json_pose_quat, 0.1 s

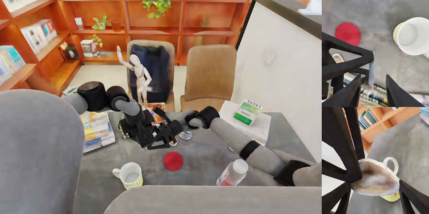R 374 104 156, -49 85 -21, 73 27 -63, 63. L 370 120 196, -14 -18 -97, -44 89 -10, 32. Base. Camera 65 60 675, 69 0 -72, 1 -100 1
{"right": {"position": [0.374, 0.104, 0.156], "rotation": [0.619, -0.596, -0.499, -0.109], "gripper": 0.063}, "left": {"position": [0.370, 0.120, 0.196], "rotation": [0.090, 0.220, -0.969, 0.071], "gripper": 0.032}, "base": [0.000, 0.000, 0.000]}

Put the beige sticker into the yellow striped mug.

{"right": {"gripper": 0.059}, "left": {"position": [0.375, 0.124, 0.191], "rotation": [0.081, 0.223, -0.969, 0.068]}}
